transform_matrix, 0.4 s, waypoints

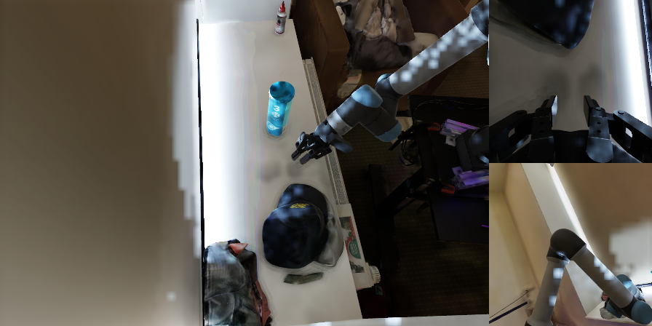R 650 84 51, 58 35 -74, 78 2 62, 34. Camera 800 591 975, 3 -45 -89, -100 -8 0
matrix: -0.230 0.784 0.577 0.650 0.938 0.020 0.347 0.084 0.260 0.621 -0.740 0.051; gripper: 0.034

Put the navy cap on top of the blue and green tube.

matrix: -0.674 0.519 0.526 0.674 0.739 0.476 0.477 0.139 -0.003 0.710 -0.704 0.075
